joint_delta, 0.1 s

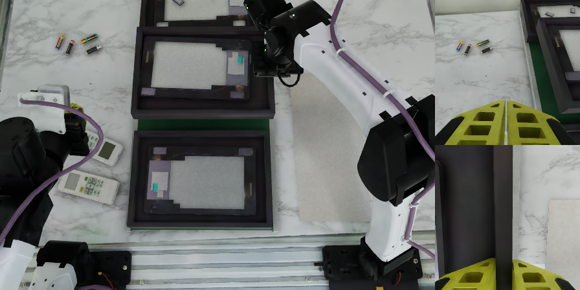R joints 29 117 103 -62 5 28, 406 -107 113, 26 3 -97, -2 -100 -3, 11. L joints -3 42 34 -21 0 1, 285 278 204, 87 -8 -48, -10 -100 -1, 0. Camera -1 -2 856, 30 2 -95, -2 -100 -3

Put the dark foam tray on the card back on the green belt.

R499501493502497501489
